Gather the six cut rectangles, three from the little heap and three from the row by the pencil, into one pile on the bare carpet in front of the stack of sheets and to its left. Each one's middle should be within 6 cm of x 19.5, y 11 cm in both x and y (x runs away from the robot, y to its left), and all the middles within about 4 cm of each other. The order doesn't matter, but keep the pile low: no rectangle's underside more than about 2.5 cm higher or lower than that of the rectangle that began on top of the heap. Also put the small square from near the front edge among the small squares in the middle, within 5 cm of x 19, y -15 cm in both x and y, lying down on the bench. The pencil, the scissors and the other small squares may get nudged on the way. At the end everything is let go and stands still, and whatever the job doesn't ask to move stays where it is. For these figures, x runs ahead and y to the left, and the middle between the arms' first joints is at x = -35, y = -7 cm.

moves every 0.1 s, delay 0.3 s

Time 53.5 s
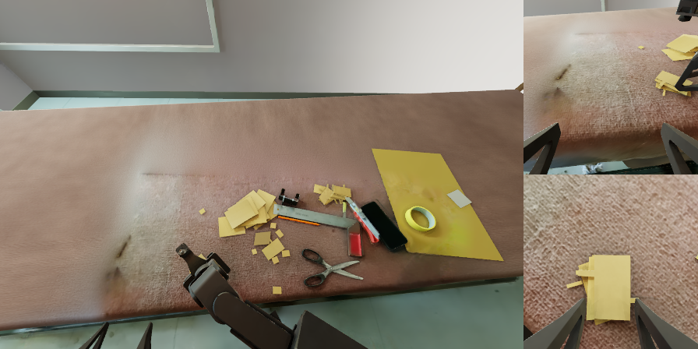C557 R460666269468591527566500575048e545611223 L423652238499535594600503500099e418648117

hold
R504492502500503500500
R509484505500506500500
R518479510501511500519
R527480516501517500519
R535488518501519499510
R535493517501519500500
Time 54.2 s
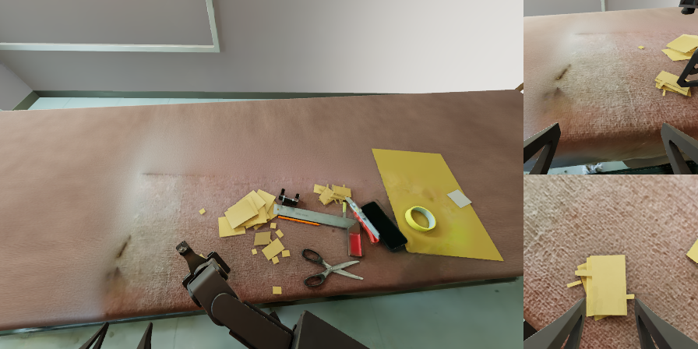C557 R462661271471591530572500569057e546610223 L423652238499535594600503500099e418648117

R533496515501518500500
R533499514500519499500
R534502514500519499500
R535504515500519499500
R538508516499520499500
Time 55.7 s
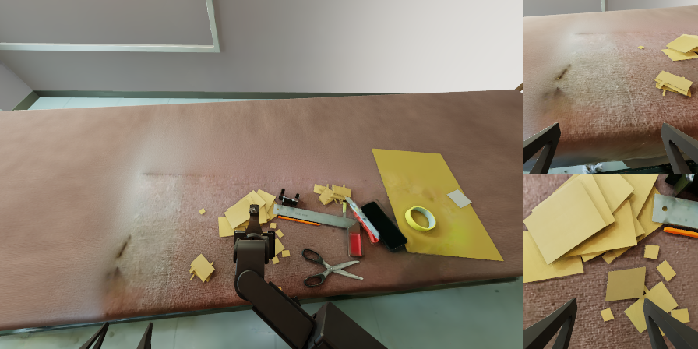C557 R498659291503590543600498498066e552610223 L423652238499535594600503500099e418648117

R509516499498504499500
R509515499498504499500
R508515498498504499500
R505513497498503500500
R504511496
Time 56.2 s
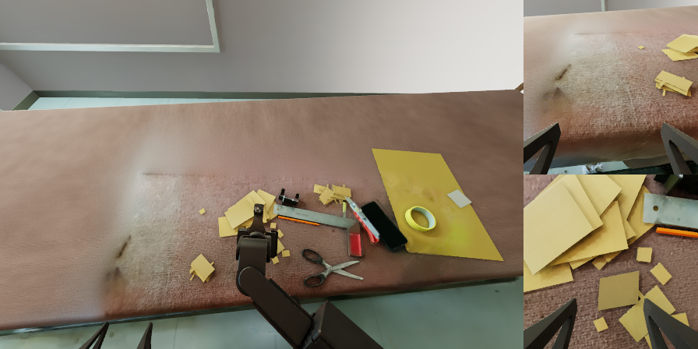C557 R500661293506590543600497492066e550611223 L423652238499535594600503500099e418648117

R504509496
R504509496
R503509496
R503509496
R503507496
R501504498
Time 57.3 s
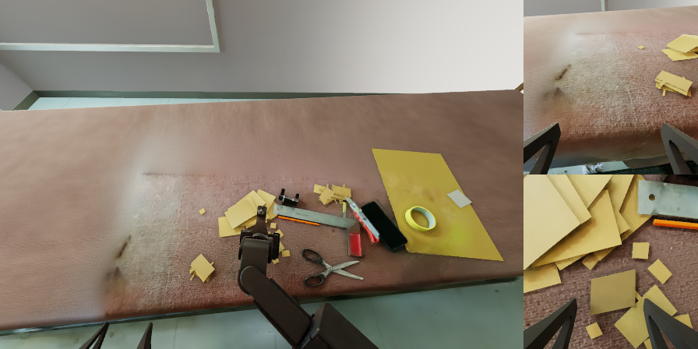C557 R502664292508591541599496490066e550612222 L423652238499535594600503500099e418648117

R503505500500501499500
R503508500
R501510499
R500507498
R499506499
R499505500
R499506499
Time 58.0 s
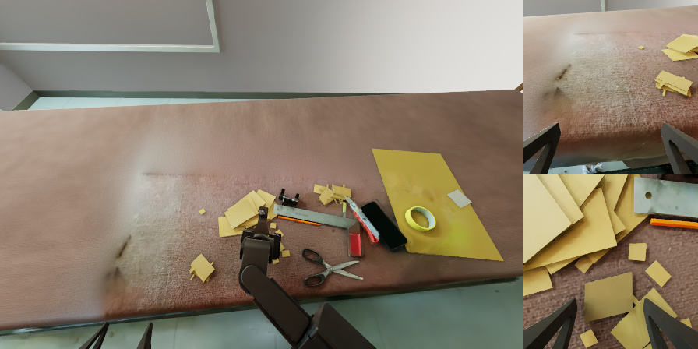C557 R503667292509591541599495488066e549613221 L423652238499535594600503500099e418648117

R499506498
R499504498500500501495
R499503498500500501495
R498503497499500501492
R499503497499500500492
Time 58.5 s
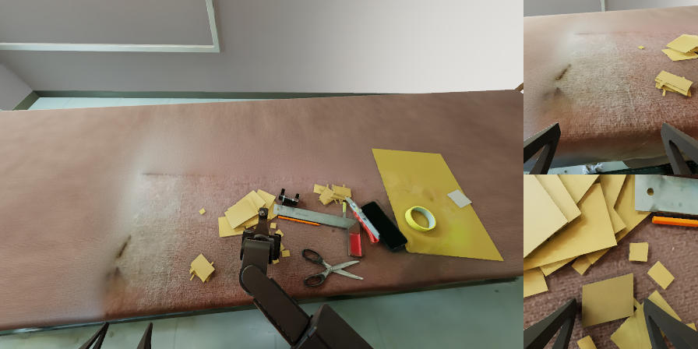C557 R503668293509590542599495488066e549614221 L423652238499535594600503500099e418648117

R499503497499500500492
R499502498499499500492
R499502498499499501492
R499502498500500500492
R500502498500500500492
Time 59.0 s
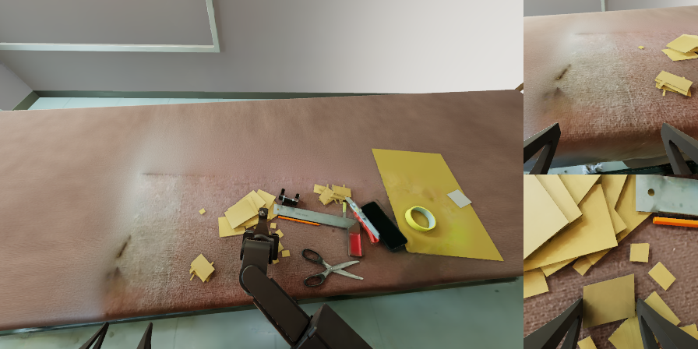C557 R503668293509590543599496488050e549614221 L423652238499535594600503500099e418648117

R499502498499500500495
R499502498499500500506
R499501499
R500501499
R499501499
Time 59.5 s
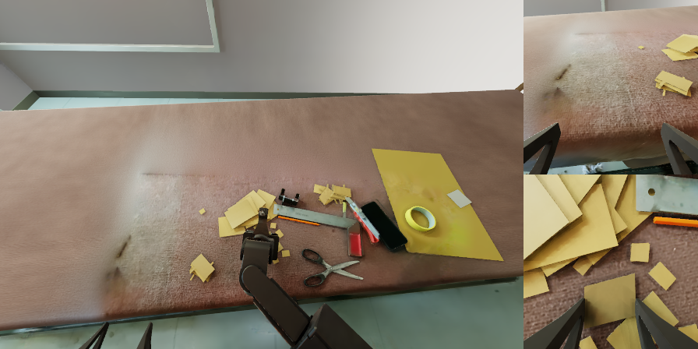C557 R503668293509590543599496488049e549614221 L423652238499535594600503500099e418648117

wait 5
R499495499
R499489499
R491476497500494500500
R483464497502488500500
R476460499505483501500
R472460501507481501500
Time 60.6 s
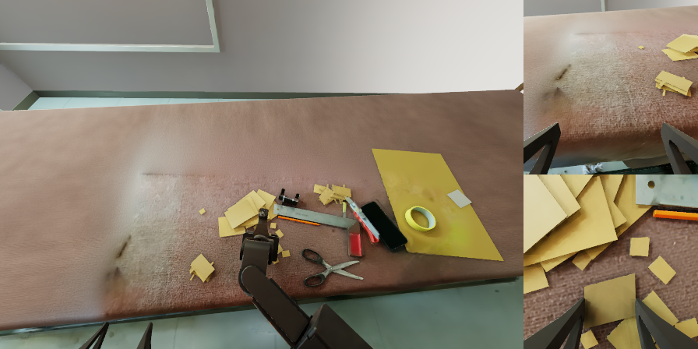C557 R501668289508592537599496489049e549613221 L423652238499535594600503500099e418648117

R470468497506481501500
R469475494504481501500
R470479494503481501500
R470479495504481501500
R469481494504481501500
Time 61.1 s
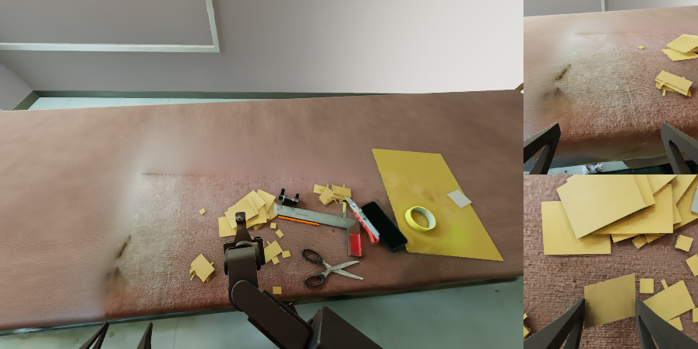C557 R488660284495592539598498517049e551611222 L423652238499535594600503500099e418648117

R469484494504481501500
R466486493504481501500
R465488493504481502500
R468493494503482501500
R476497497503486500500
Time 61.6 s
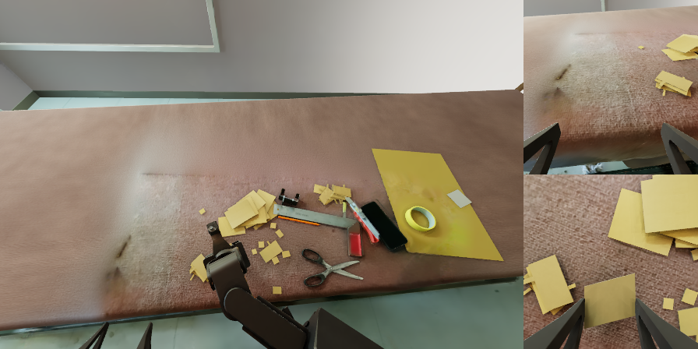C557 R473658276480592533586500552049e549610223 L423652238499535594600503500099e418648117

R485498503503490499500
R491500505503493499500
R494501508503496500500
R494501507503496500500
R495501505502497499500
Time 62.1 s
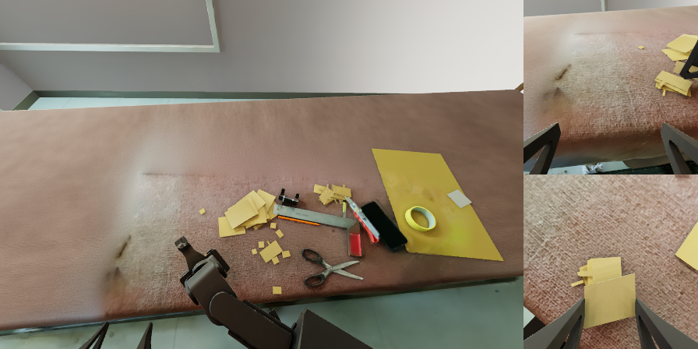C557 R460660270470591527570501572049e544609224 L423652238499535594600503500099e418648117

R498501506
R499500507
R501501507502499500500
R501501506
R502502506
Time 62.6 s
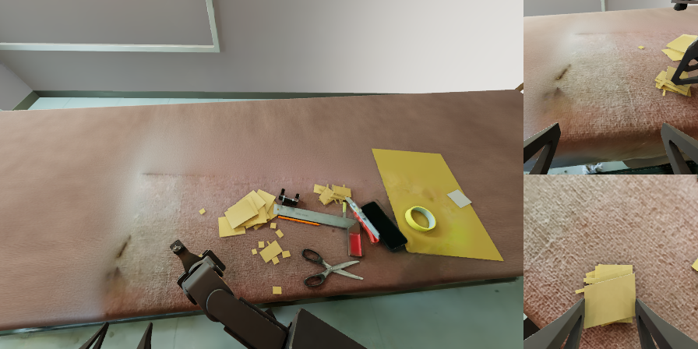C557 R457663270468591527566501575049e542609224 L423652238499535594600503500099e418648117

R502502505
R501500505502500499514e499493503
R500498504502500499514e499493504
R502495507503500499509
R502491510503500499500
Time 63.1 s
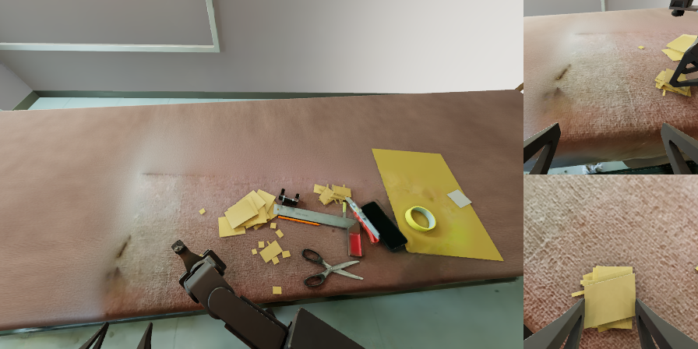C557 R457666270467591525565503576053e542609223 L423652238499535594600503500099e418648117

R502491510503500499500
R502491511504501500500
R502493508
R501496504
R501498502
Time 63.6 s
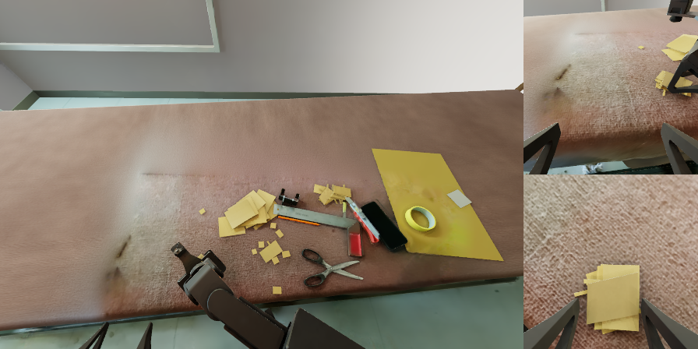C557 R457665270468591526565501576061e541609224 L423652238499535594600503500099e418648117

R501498502
R501498502
hold
hold
hold
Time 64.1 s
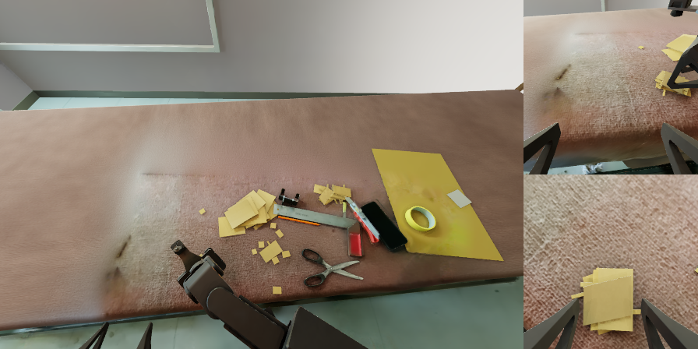C557 R457665271468591527566501576061e542608224 L423652238499535594600503500099e418648117

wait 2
R504493501
R508486502500501500500
R520481504500502500523
R530481507500504501523
R524488505500503502513
R524492504500503501500
R527493503499503501500
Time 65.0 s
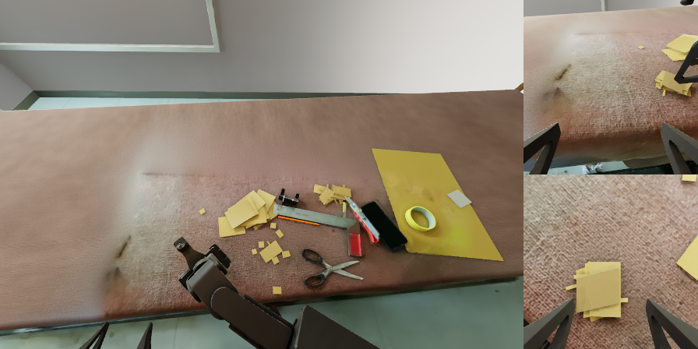C557 R462660272470591529567499574077e546607225 L423652238499535594600503500099e418648117

R529492503499503502500
R538497507499505502500
R537499505499505502500
R532500502499504502500
R531503501498504502500
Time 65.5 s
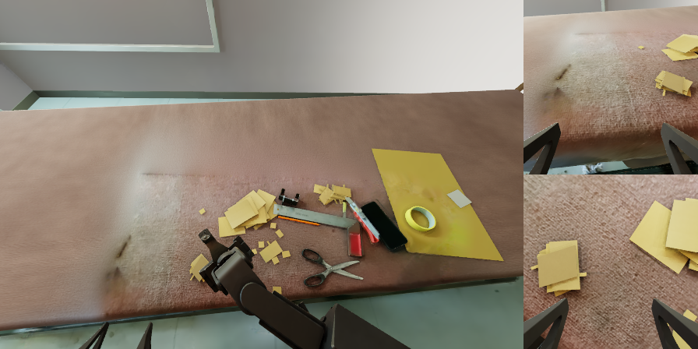C557 R479657278473591532573498568083e560606224 L423652238499535594600503500099e418648117

R533508500497505502500e524510488
R533510500498505501500e523511487
R520508498498503501500
R515507498499501501500
R513506499499501502500
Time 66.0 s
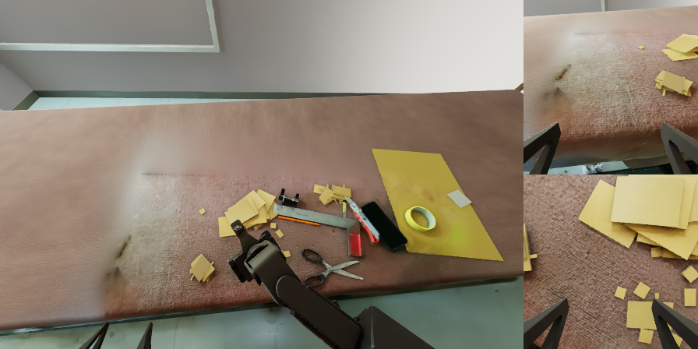C557 R496657282475590535579498561083e571606222 L423652238499535594600503500099e418648117

R516508499498502501500
R517510498498503501500
R512509498498502501500
R508510497
R506511497
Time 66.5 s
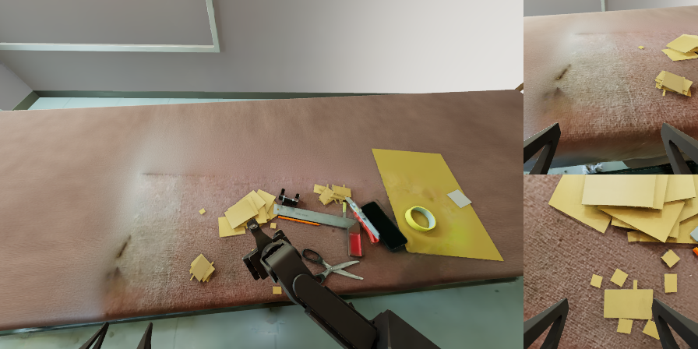C557 R504659283476590536580498559083e576607219 L423652238499535594600503500099e418648117

R507512497498502501500
R510514497498503501500
R511515497497503500500
R510513498497502500500
R507510498
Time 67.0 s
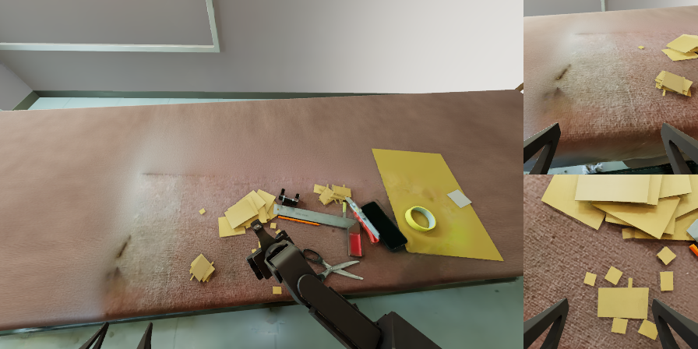C557 R504660283475590536580498560083e578608219 L423652238499535594600503500099e418648117

R506508498
R505508497
R505508497498502501500
R505508497498502501500
R504506497
R502503499
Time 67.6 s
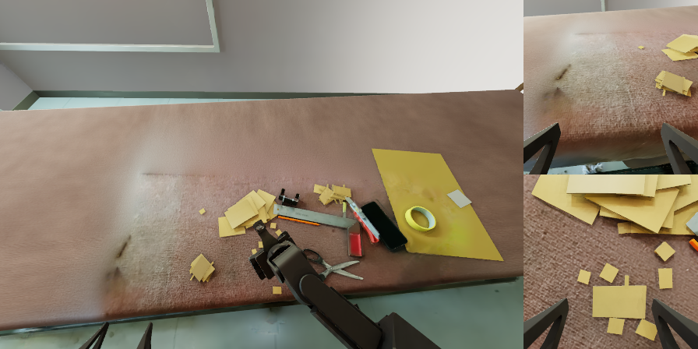C557 R506662283476590536581498559083e579608218 L423652238499535594600503500099e418648117

hold
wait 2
R503504501
R505507502500499500500
R507508501
R507508500
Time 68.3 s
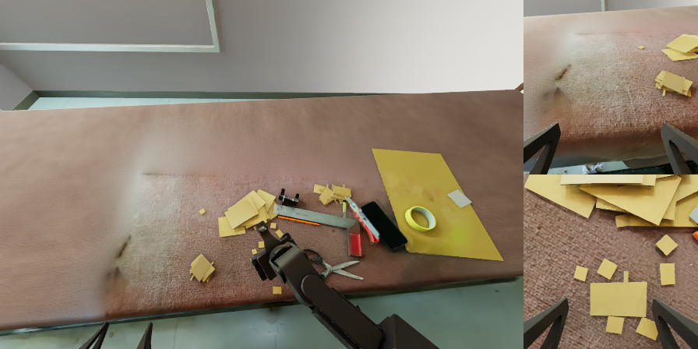C557 R507664283475590535581500558083e579609217 L423652238499535594600503500099e418648117

R504508500
R502507499
R501506499
R500506499
R500507499
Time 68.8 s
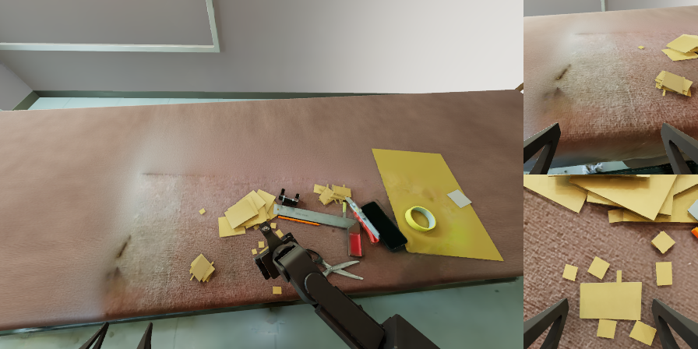C557 R510667284475590535581500558083e580610217 L423652238499535594600503500099e418648117

R499507498
R498505498499499499495
R497502498499499500495
R497501499500499500492
R497501498500499500492
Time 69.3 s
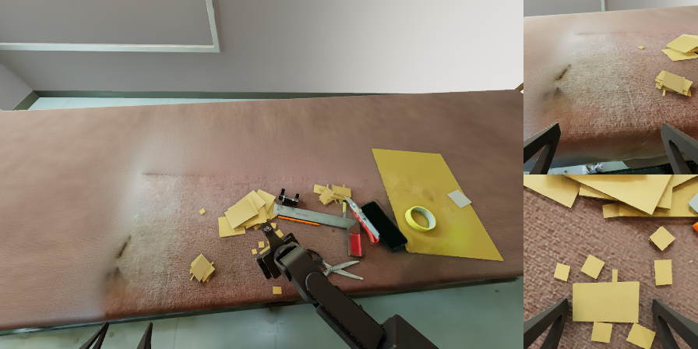C557 R511669284475590535582500558082e580610216 L423652238499535594600503500099e418648117

R497502497500499500492
R497502498500499499492
R497501498500499500492
R497501498500499500492
R498501498500499499492
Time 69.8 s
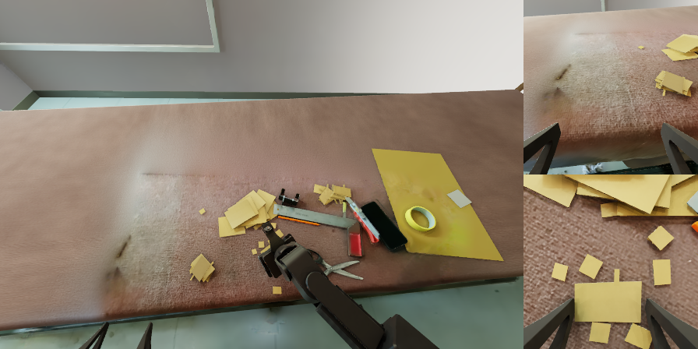C557 R511669284476590535582500558067e580610216 L423652238499535594600503500099e418648117

R498501498500500500495
R498501498500499500495
R498501498500499500506
R498501498
R498501498
